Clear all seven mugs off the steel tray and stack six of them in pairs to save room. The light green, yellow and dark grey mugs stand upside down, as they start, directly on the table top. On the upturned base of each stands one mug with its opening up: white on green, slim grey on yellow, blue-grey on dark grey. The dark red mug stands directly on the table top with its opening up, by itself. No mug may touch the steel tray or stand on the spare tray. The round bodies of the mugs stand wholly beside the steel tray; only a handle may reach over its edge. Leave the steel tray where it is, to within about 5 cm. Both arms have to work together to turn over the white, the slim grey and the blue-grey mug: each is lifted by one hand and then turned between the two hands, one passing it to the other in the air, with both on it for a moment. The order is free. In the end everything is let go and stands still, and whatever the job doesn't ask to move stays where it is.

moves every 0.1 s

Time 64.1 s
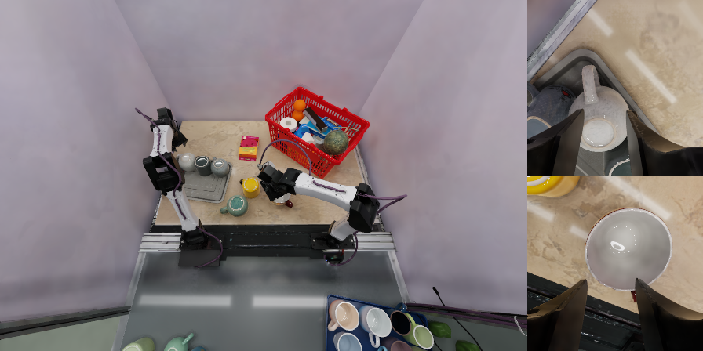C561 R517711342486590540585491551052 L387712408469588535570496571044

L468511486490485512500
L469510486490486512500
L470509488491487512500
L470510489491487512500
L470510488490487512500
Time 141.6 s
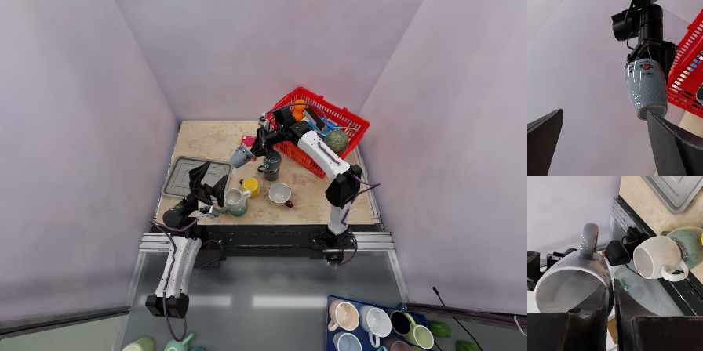C561 R487665366412547494546588513007 L462648336575457550553584492087

R517498511506502490495 L504503511484505504500
R509504506507502489495 L503503520485503504500
R505508507509502488495 L502498527485503503500
R502505506508501490495 L503503527486503503500
R499510506512501488495 L502511525486503503500
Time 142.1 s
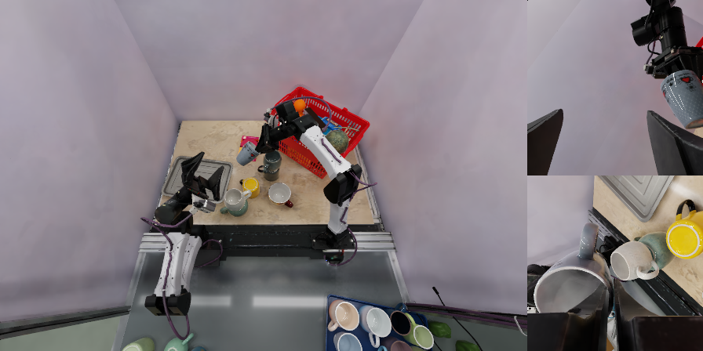C561 R492668370419559503559579518007 L461635338574456551554584495087

R497516506515501485495 L503519522485503503500
R498523504517500480495 L504525520484503503500
R499528503517500478495 L505528519484503503500
R501530503516500476495 L505532519483504503500
R503531503516500475495 L505534519483504503500
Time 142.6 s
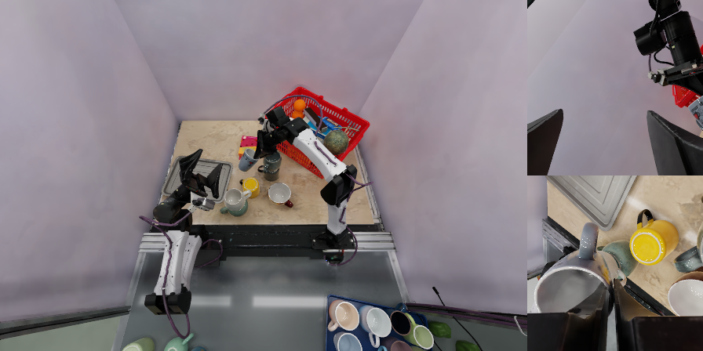C561 R492678370436576514576558531007 L460632338574455550554584497087

R504532502516500474495 L505534519483504503500
R503533500515499474495 L506535520482504503500
R503523501511500480495 L505534519483503502500
R502523499510499482495 L504531516484502502500
R502521499509499483495 L503525511488502501500
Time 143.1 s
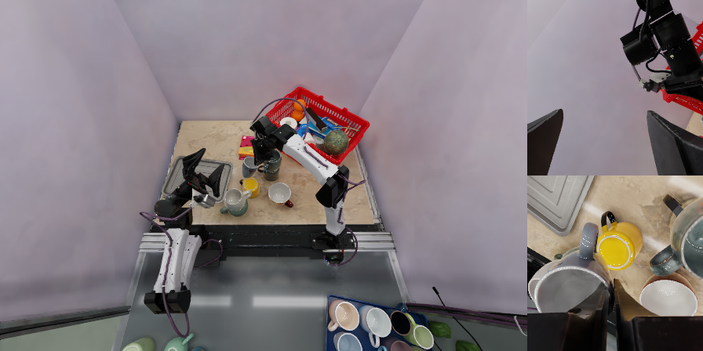C561 R493688369457587525586531540007 L461637341575461553552585489087

R501519498509499483495 L502519508491501501500
R499515497507499487495 L501514506494500500500
R499513497507498488495 L501510504496500500500
R500509498508498489495 L499505502
R500509497508498488495
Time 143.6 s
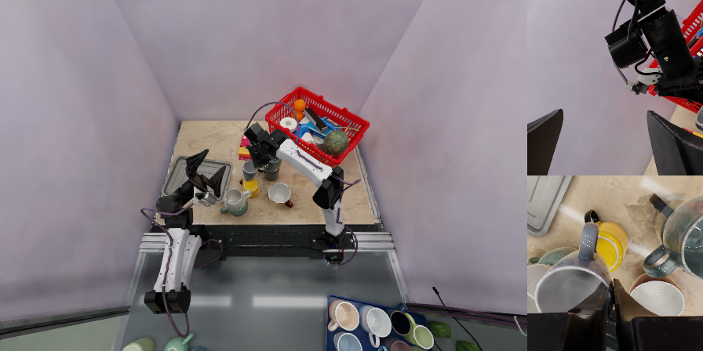C561 R492692367468589531588515545007 L462642343576466555552583481087

R499510496507498488495 L499497499
R498507496508498489495 L500498498
R498501498510499490495 L499499499
R499497501509500493495
R500496502507500495495 L499497498
